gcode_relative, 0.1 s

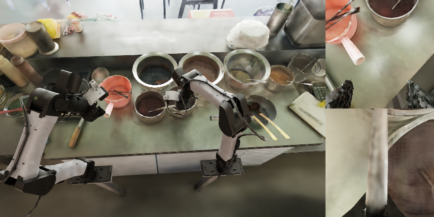R 299 -139 111, 1 14 -99, 99 -15 -1, 13. L 200 222 305, 37 -32 -87, -75 -65 -8, 56. Camera -193 -22 959, 50 -3 -87, -6 -100 0

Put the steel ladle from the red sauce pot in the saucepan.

T1 G91 G1 X-0.6 Y-1.9 Z3.2 A0.0 B0.0 C0.0 S0.0
T2 G91 G1 X0.0 Y0.0 Z0.0 A0.0 B0.0 C0.0 S55.6
